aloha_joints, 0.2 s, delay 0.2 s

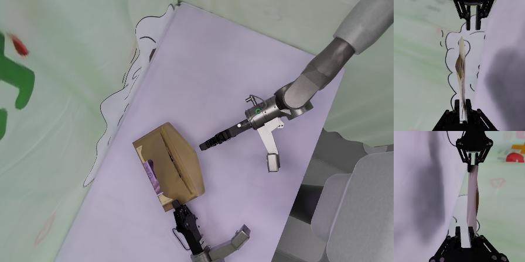R joints 63 58 -106 -119 -29 19 -5, 400 -11 135, 61 72 -34, 21 27 94, 14. L joints -34 68 92 -102 19 -4 46, 407 158 116, 77 -64 1, -21 -27 -94, 11. Camera 390 68 939, 6 -13 -99, -91 -40 0
[-0.588, 1.183, 1.599, -1.785, 0.337, -0.078, 0.809, 0.16, 1.102, 1.011, -1.853, -2.081, -0.500, 0.334, -0.080, 0.20]

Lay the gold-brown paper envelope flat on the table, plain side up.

[-0.588, 1.183, 1.599, -1.785, 0.337, -0.077, 0.809, 0.00, 1.060, 0.898, -1.772, -1.997, -0.486, 0.339, -0.035, 0.37]
